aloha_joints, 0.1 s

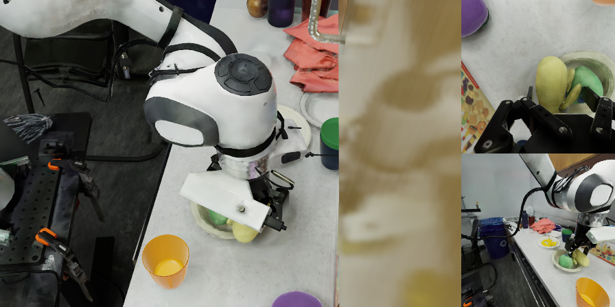R joints -33 18 15 -113 1 132 -77, 585 -184 68, 5 7 -100, -84 55 0, 80. Camera 528 -653 785, 4 64 -76, 100 -6 0
[-0.574, 0.314, 0.256, -1.971, 0.021, 2.304, -1.336, 0.91]

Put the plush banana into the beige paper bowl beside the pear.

[-0.581, 0.281, 0.260, -1.956, 0.030, 2.255, -1.342, 0.91]
